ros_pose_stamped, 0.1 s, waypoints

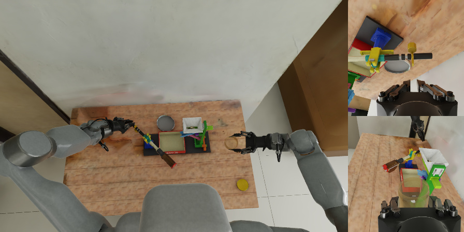R 392 -305 265, 21 76 -61, 97 -10 21, 60. L 556 182 181, 47 -52 -72, 74 67 0, 16. Camera 48 -18 1272, 44 -2 -90, -4 -100 0
right_pose: {position: {x: 0.3918, y: -0.3048, z: 0.2648}, orientation: {x: -0.635, y: -0.635, z: -0.382, w: 0.217}}
right_gripper: {position: 0.0603}
left_pose: {position: {x: 0.5564, y: 0.1820, z: 0.1806}, orientation: {x: 0.376, y: 0.847, z: -0.153, w: 0.344}}
left_gripper: {position: 0.0158}

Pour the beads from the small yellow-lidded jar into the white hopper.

right_pose: {position: {x: 0.3627, y: -0.3264, z: 0.2433}, orientation: {x: -0.649, y: -0.615, z: -0.388, w: 0.222}}
right_gripper: {position: 0.0194}
left_pose: {position: {x: 0.5563, y: 0.1819, z: 0.1804}, orientation: {x: 0.372, y: 0.846, z: -0.155, w: 0.349}}
